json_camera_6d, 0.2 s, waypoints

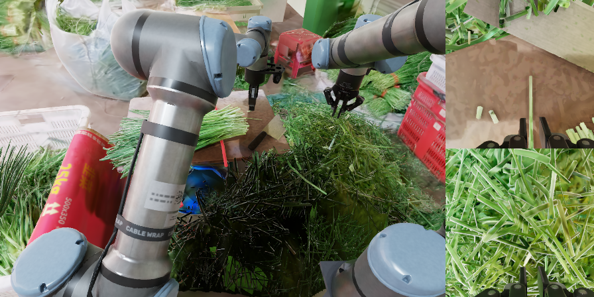R 410 -125 941, -1 72 69, 83 39 -40, 15. L 115 -166 1029, 0 72 69, -17 68 -71, 17. Camera 658, 0 -72 -69
{"right": {"position": [0.410, -0.125, 0.941], "rotation": [0.560, -0.569, 0.602, 0.828, 0.390, -0.403], "gripper": 0.015}, "left": {"position": [0.115, -0.166, 1.029], "rotation": [0.986, 0.119, -0.118, -0.168, 0.680, -0.714], "gripper": 0.017}}

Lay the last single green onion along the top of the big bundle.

{"right": {"position": [0.410, -0.125, 0.941], "rotation": [0.569, -0.565, 0.597, 0.822, 0.396, -0.409], "gripper": 0.015}, "left": {"position": [0.116, -0.152, 1.041], "rotation": [0.983, 0.127, -0.130, -0.182, 0.681, -0.710], "gripper": 0.016}}
